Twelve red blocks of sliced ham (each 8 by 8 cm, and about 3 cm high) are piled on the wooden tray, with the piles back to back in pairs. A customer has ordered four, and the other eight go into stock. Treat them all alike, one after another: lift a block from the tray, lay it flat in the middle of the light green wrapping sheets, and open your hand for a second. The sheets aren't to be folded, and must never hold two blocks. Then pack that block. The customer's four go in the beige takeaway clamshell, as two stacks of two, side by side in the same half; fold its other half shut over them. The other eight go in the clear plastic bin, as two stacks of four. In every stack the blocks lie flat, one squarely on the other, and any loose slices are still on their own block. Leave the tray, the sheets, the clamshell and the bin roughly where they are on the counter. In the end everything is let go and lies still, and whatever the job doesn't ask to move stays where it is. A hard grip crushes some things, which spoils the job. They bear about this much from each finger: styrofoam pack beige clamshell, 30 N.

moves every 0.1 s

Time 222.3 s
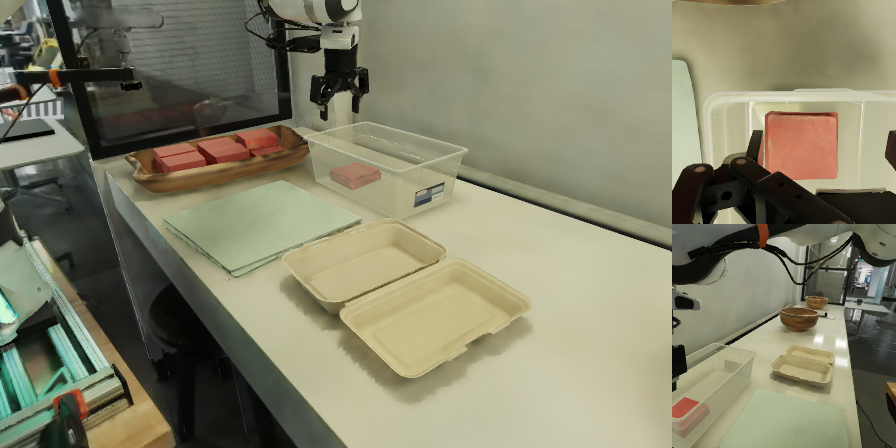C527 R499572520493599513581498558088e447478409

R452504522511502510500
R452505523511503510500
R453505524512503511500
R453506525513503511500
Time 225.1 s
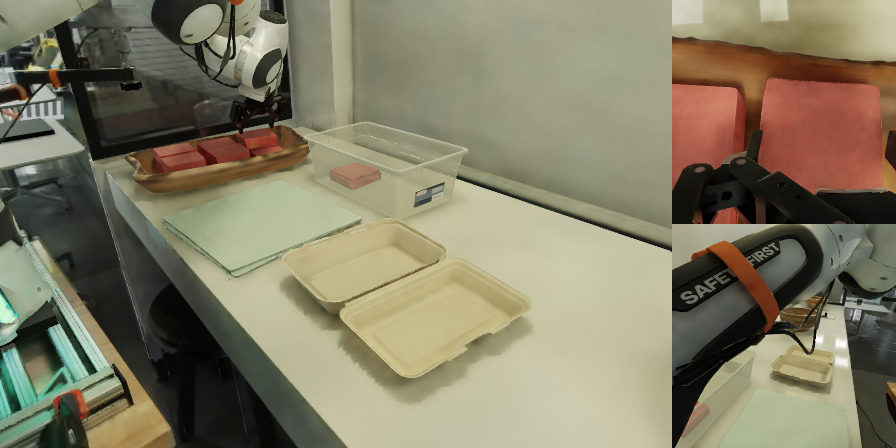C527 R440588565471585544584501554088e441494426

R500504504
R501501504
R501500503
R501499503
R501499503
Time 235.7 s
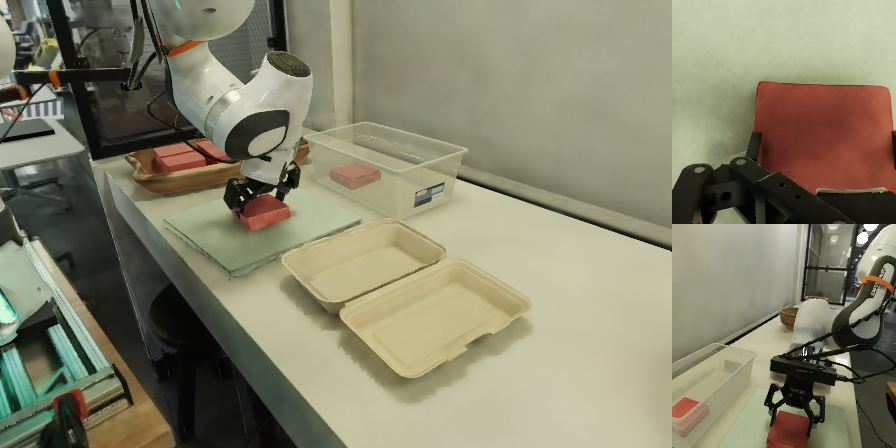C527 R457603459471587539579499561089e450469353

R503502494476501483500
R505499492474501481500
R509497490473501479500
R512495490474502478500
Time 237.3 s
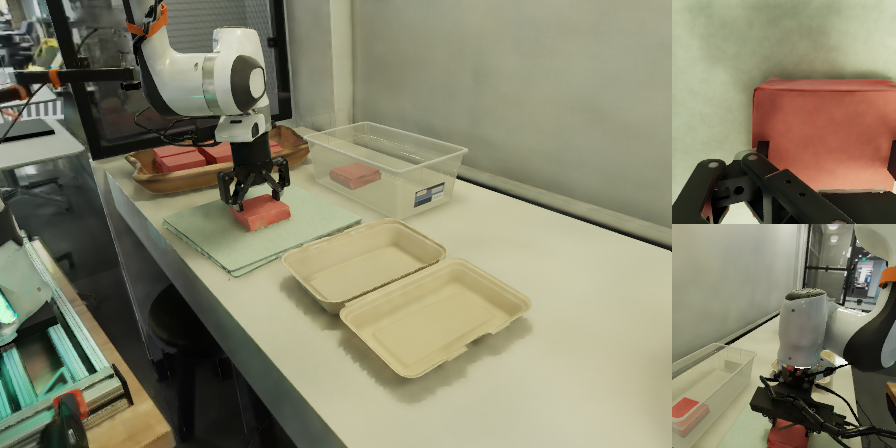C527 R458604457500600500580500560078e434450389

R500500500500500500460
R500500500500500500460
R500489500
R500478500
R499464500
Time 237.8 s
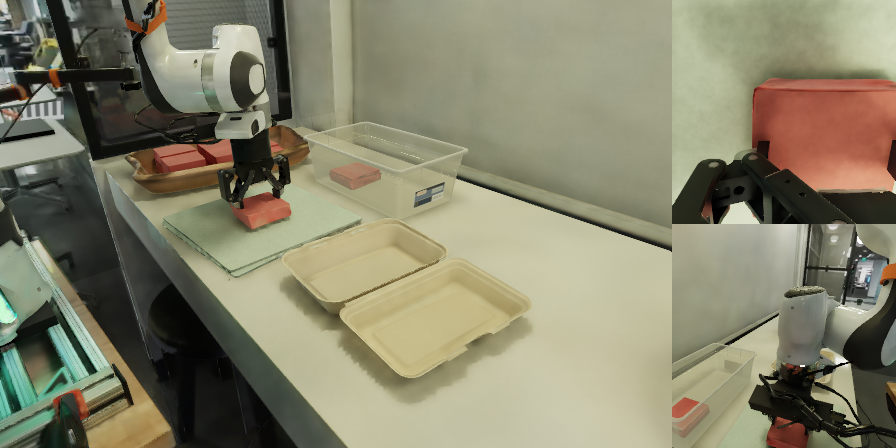C527 R459602457501600499580500560078e432448388

R498453499
R498448496
R499447493
R504450495
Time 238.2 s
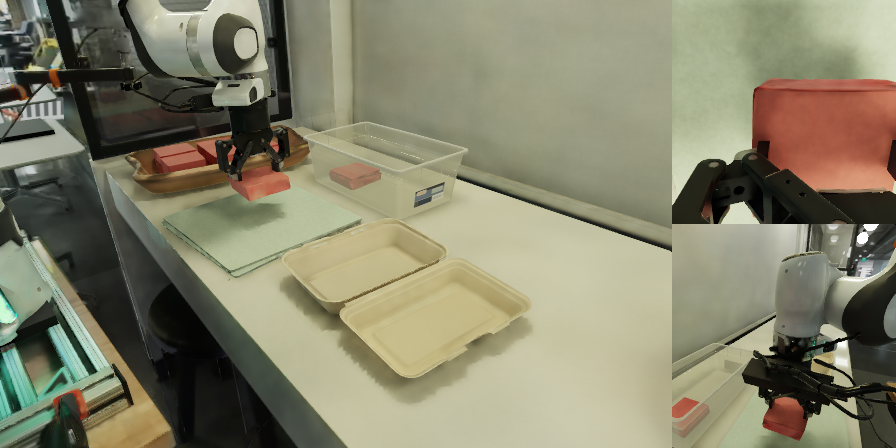C527 R459588459500600500581500559078e423441384

R510453498
R520461504
R528468510
R536477517
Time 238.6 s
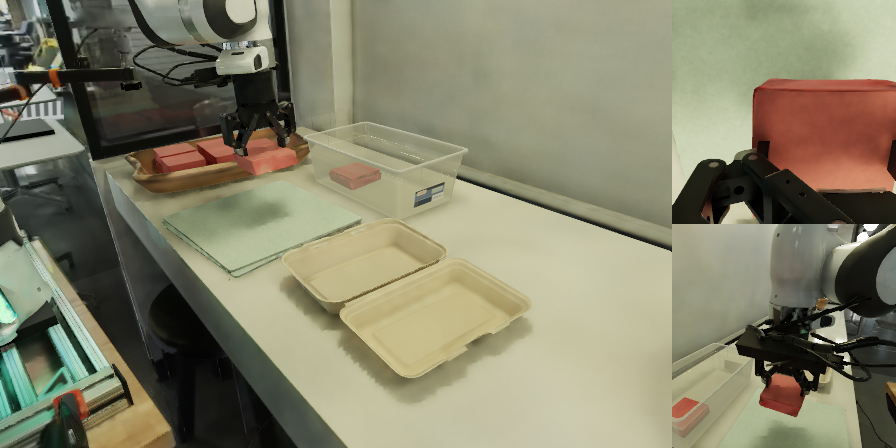C527 R465576460503600498581499559078e415437383

R540485523503499503490
R542492527503499504490
R544499529503498505490
R545504532503498505490
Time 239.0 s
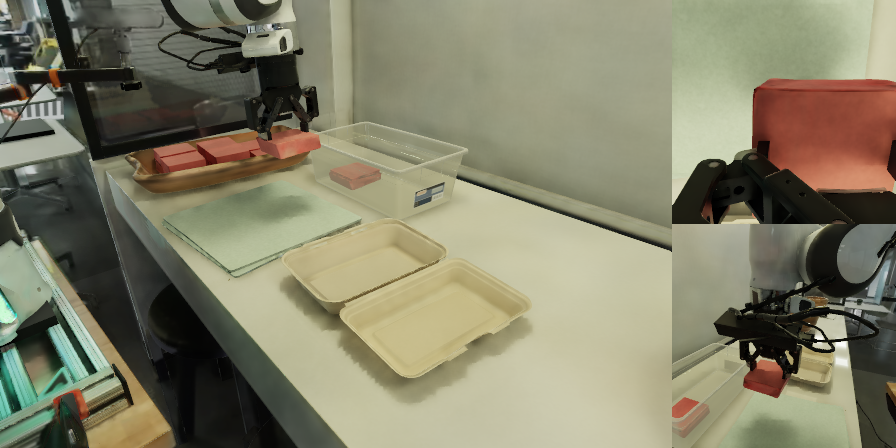C527 R477571464504600497581498559078e420440383

R545506533503498505490
R545506533503498505490
R546506533503499505490
R546506532502499504490
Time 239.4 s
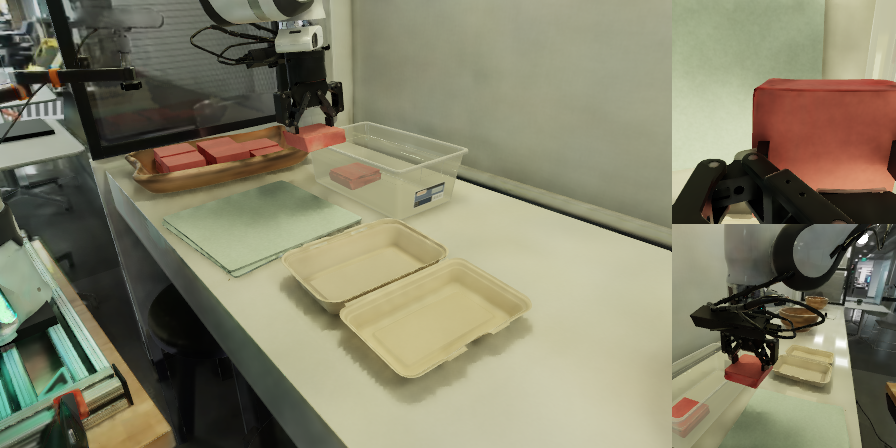C527 R489571471503600498581498559078e431446385

R547506532502498504490
R548506532502498504490
R548506531502498504490
R549507530502498504490
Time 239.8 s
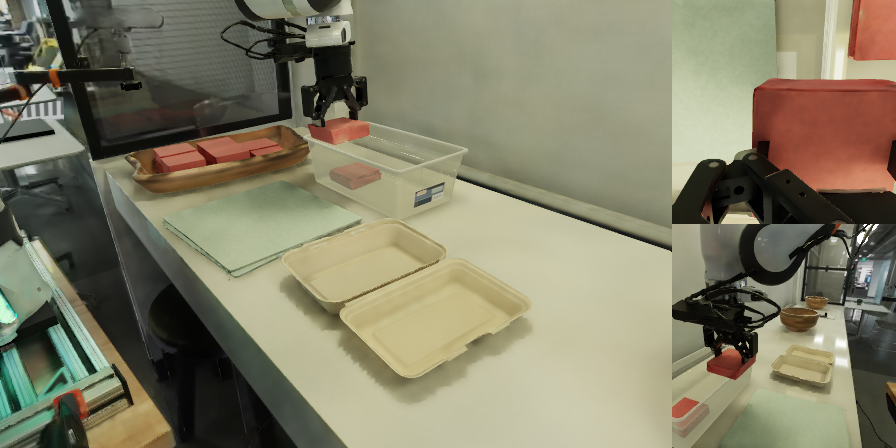C527 R501570478503600498581499558078e439454389

R548507529502498504490
R545508527502498504490
R537509522502498503490
R532510519502498503490
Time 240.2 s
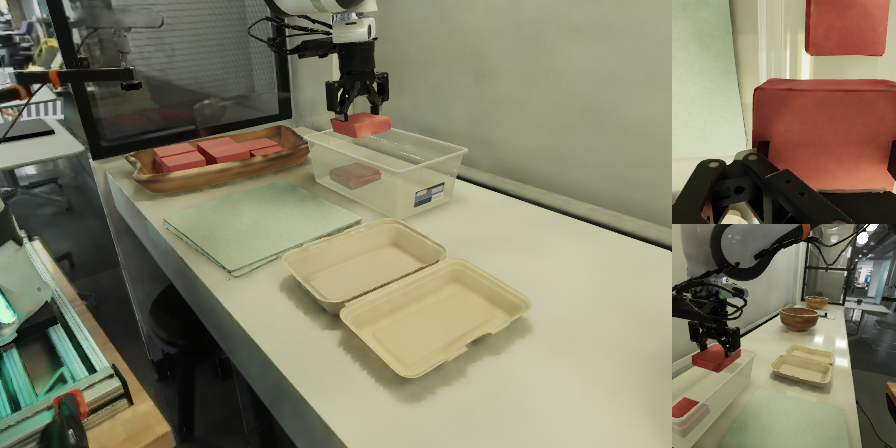C527 R512570485502600498581499558078e445463394

R528510515502498503490
R525509513502498503490
R522508510502498503490
R519508508501498503490
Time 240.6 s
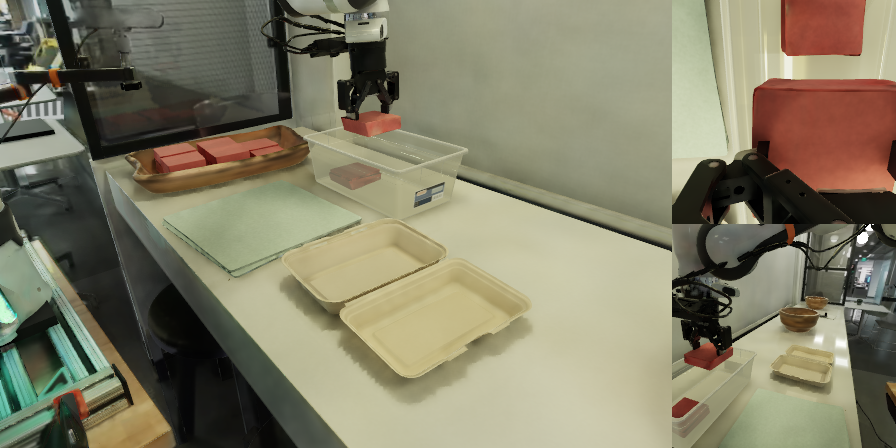C527 R517570488502600499581499558078e447468397

R517509506501497503490
R516510506501497503490
R515510505501498502490
R515511505501498502490
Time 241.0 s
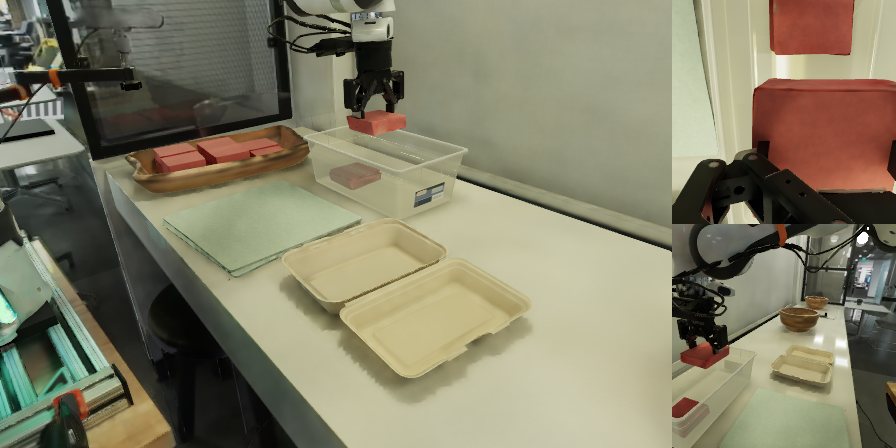C527 R520570490502600499581499558078e448471399

R513511503501498502490
R511510502501498503490
R509509500501498503490
R508509499502498503490
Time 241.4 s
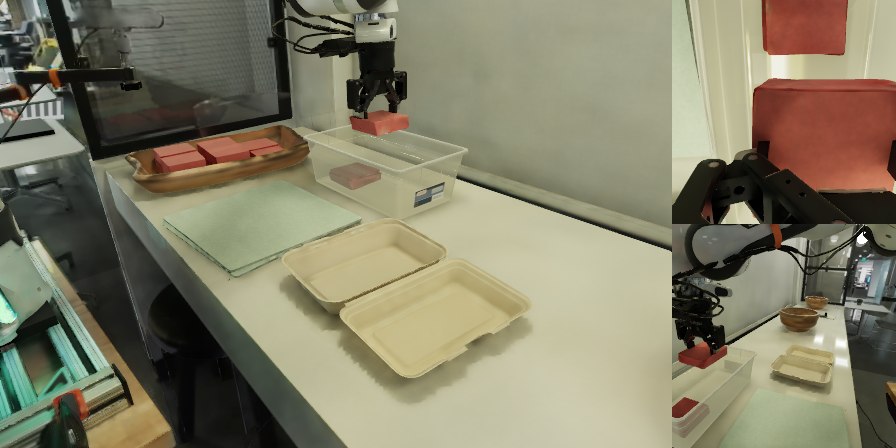C527 R521570491502600499581499558078e449473400

R507509499502498502490
R506509498501497502490
R505508499501498502490
R503505499
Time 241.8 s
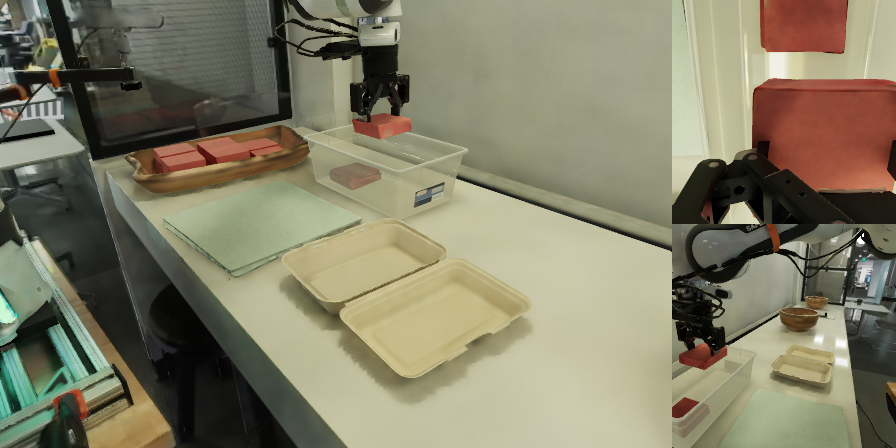C527 R523572491501600499580500560078e450474400

R501502500
hold
R498498500
R498497500
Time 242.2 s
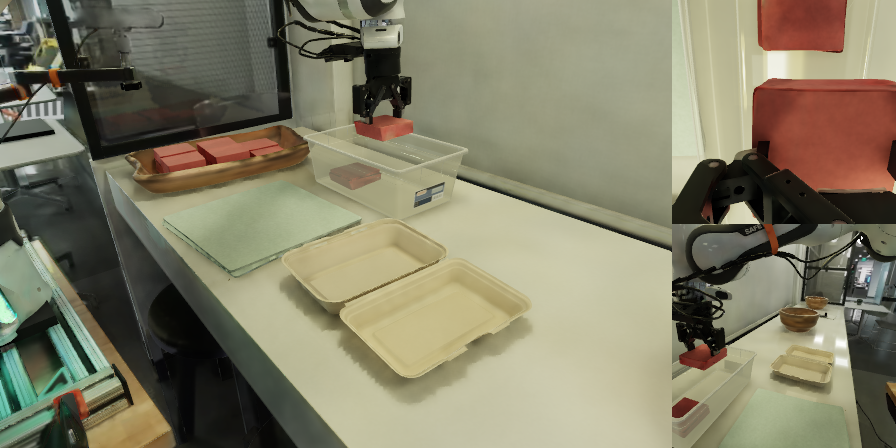C527 R524573491500600499580500560078e450475400

R497498500
R497498500
R497498500
R497499500
R498499499
R498499499
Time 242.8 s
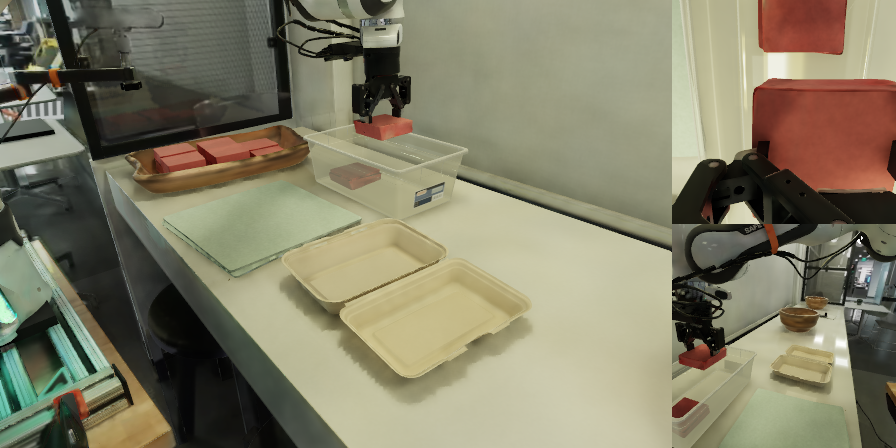C527 R523573491500600500580500560078e450476400

R499499499
R499499499
R499510500
R498520502
R498535502
R500548503
R503549504
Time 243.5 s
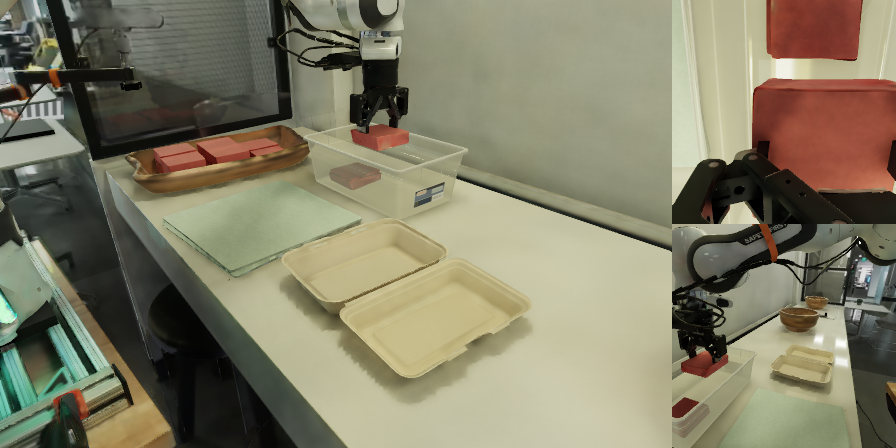C527 R521578490497600499580503560078e451477400

R505551505501501497490
R507547506501501496490
R507542506500501495490
R508535506500501495490
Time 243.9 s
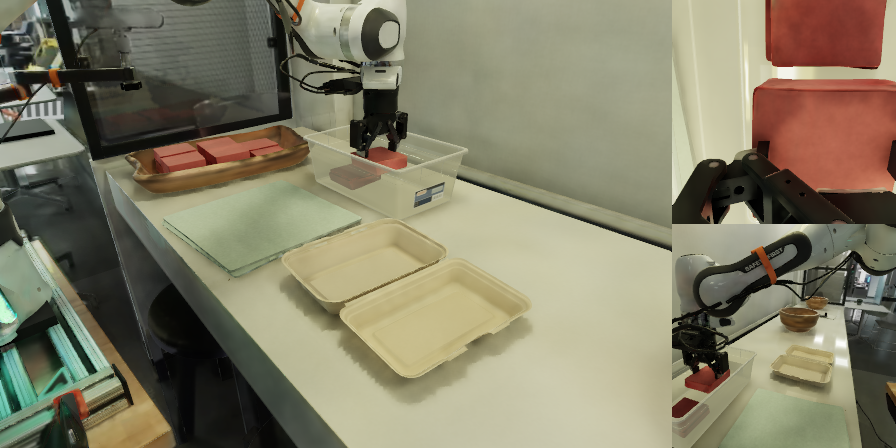C527 R521592490495600500580504560078e454484401

R508529506500501495490
R508525507500501495490
R509522507500501495490
R509520507500501495490
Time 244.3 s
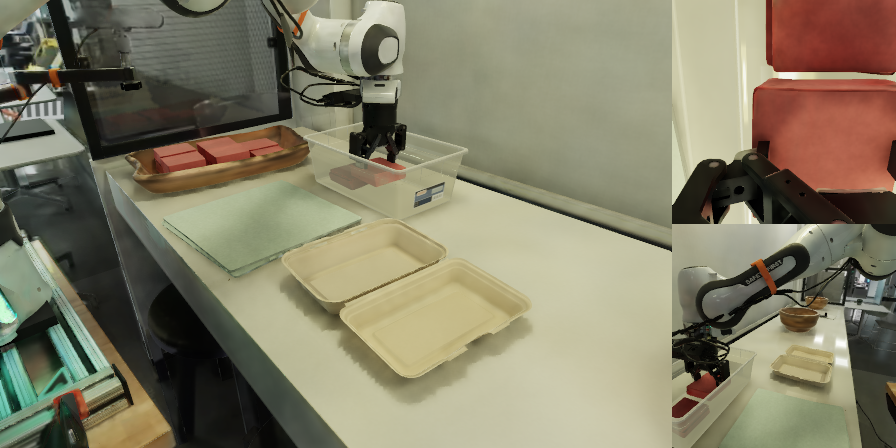C527 R520598490495600500580504560078e454486402

R510518507500501495490
R510517506500501495490
R509517506499501494490
R509517506499501494490
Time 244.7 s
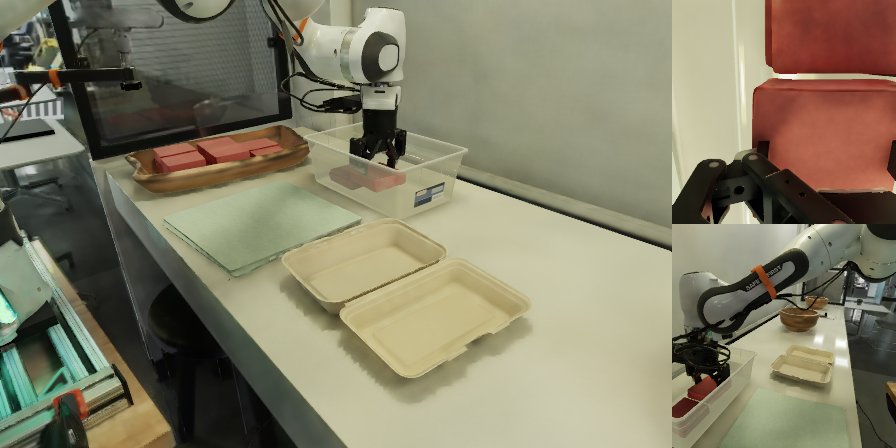C527 R520601489495600500580504560078e455488402

R508515506499501494490
R508512507500501495490
R509510507500501495490
R510508506500501495490
